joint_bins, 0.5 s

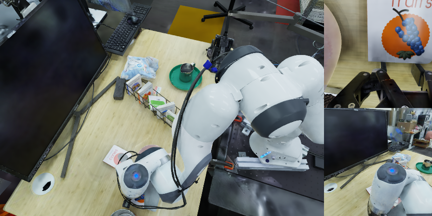R joints 37 37 -1 -117 -20 162 51, 497 370 12, 17 0 -99, -4 100 -1, 44. Camera 319 494 972, 17 -49 -85, -95 -32 0

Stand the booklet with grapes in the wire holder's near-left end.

126 122 134 116 122 134 115 128
